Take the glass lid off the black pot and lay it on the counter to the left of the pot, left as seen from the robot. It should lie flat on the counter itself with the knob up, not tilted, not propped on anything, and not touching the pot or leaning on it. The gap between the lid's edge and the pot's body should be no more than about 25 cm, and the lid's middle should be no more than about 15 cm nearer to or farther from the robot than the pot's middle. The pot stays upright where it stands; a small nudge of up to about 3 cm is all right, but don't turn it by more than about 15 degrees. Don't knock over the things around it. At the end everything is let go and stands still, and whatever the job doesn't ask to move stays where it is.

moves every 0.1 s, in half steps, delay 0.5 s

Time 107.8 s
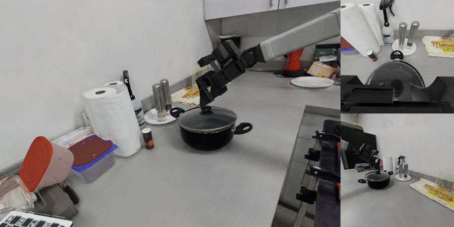C526 R525574418440561551565500576075

R498544496495498491500
R499544494495498491500
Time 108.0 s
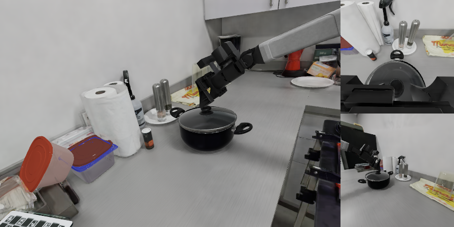C526 R525575418440561551565500576075

R499544494495498491500
R501538494495498493500
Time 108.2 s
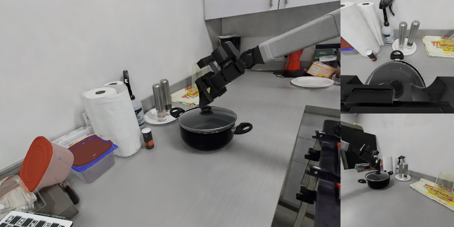C526 R525575419439561551565500576075

R501524494
R498508496
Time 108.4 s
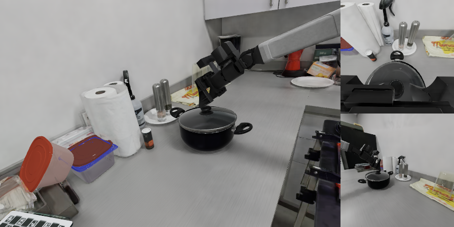C526 R525575419439561551565500576075

R498502496
hold
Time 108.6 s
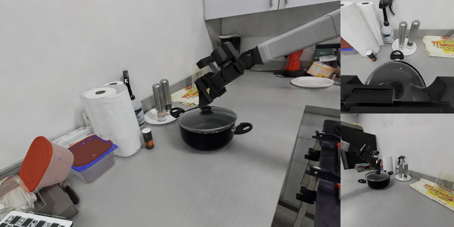C526 R525577419440561551565500576075

hold
hold
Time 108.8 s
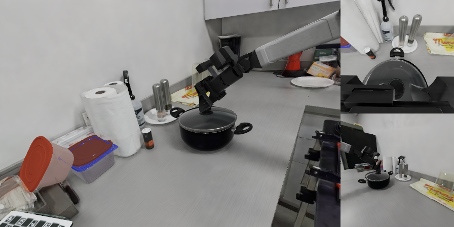C526 R525580419441564550565500576075

hold
hold
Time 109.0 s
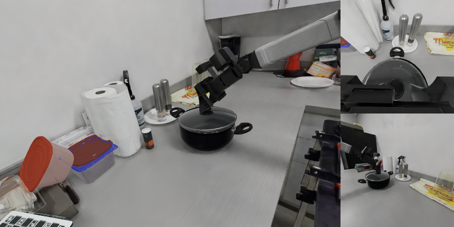C526 R525580419441564550564500576075

R498502496500500500485
R497502494500500500485
R499502494500500500460
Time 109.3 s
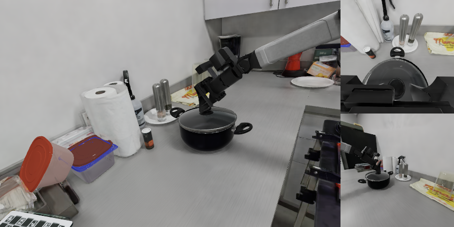C526 R525580418441564550564500577075

R498502496500500500460
R500502498500500500460
R500502498498500500460
R500500498500500500460
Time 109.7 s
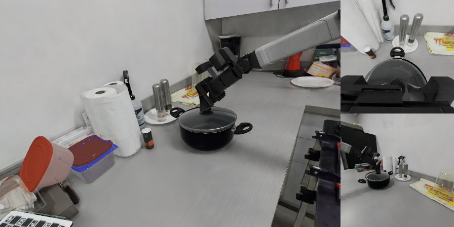C526 R525580418441564550564500577059

R500500498500500500460
R496492502
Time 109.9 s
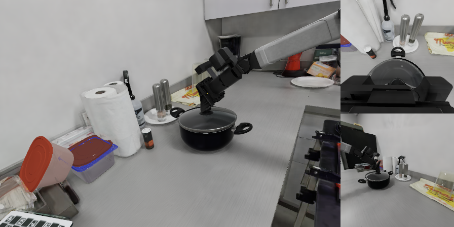C526 R524580418441564550564499577044

R491482505
R487456509
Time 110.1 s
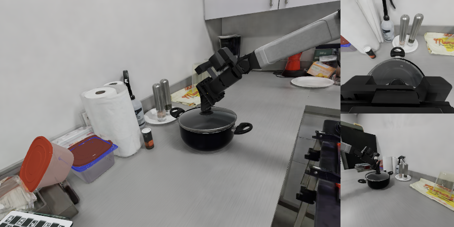C526 R524580418441564550564499577042

R483432510
R482408500503500506490
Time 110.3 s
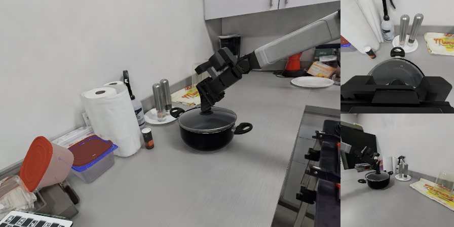C526 R524580418441564550564499577042

R479382492507500511490
R476386499512502516490
R471390511516502520490
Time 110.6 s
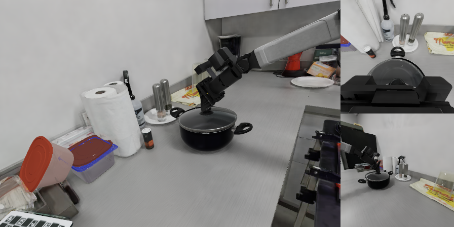C526 R524580418442565549564499577042

R476400515516502520490
R481402522514504520490
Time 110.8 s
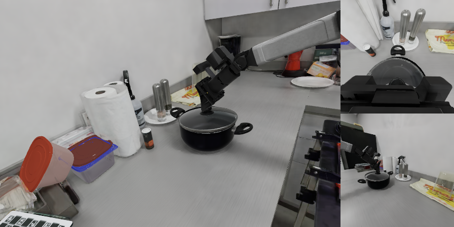C526 R525580417445569547564499577042

R483404522514504520490
R483404522514504520490
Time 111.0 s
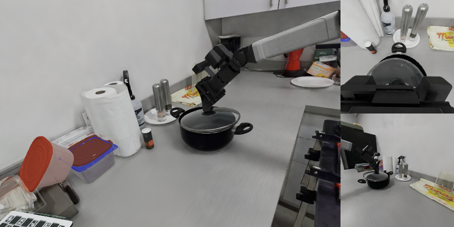C526 R526579414447572544563499577042

R486416520514504518490
R492434513511504513490
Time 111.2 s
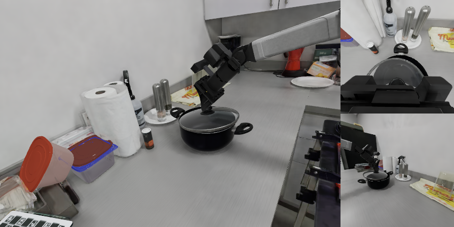C526 R524578413446572544562499578042

R501450508507504509490
R504458504505502507490
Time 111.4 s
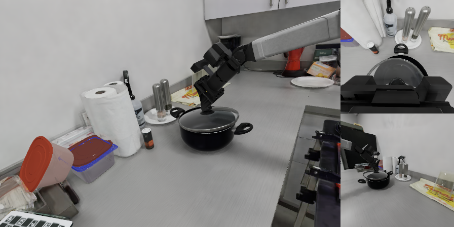C526 R524577413446572544562499578042

R504462504505502507490
R502470502504500504490
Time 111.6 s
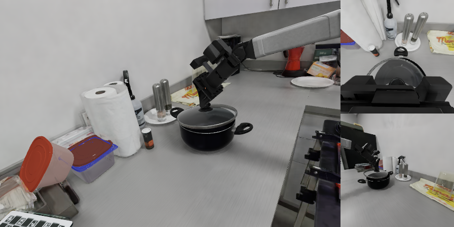C526 R522574414444569546563499578042

R500482500
hold
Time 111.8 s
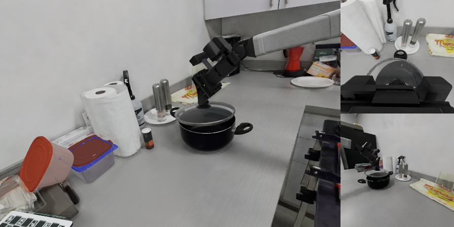C526 R521572415443567547563499577042

R504526496496500496468
R507572495489500487490
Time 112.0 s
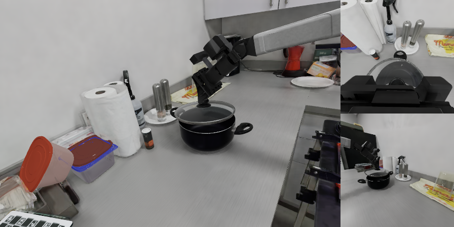C526 R521570416443566548564499577042

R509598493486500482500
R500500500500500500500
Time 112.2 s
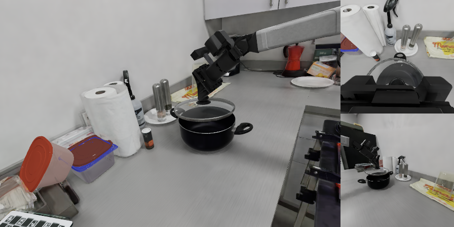C526 R521565416441564549564499577037

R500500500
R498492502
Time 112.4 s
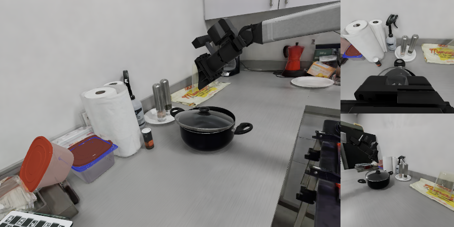C526 R520555417437557553564500577006

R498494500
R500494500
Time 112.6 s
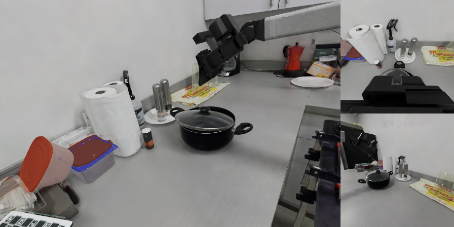C526 R520554417436556553564500577000

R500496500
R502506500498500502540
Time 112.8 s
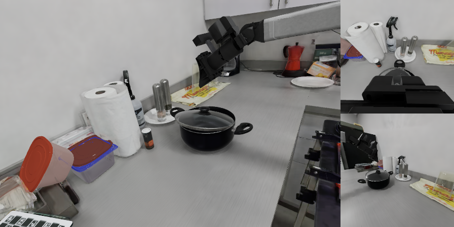C526 R520555416437557553564500577000

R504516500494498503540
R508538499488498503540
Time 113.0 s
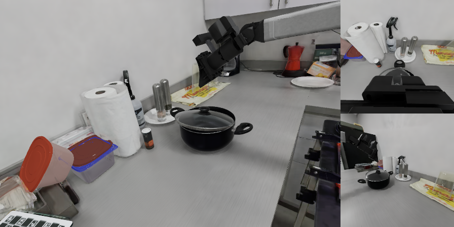C526 R520555417437557553564500577000

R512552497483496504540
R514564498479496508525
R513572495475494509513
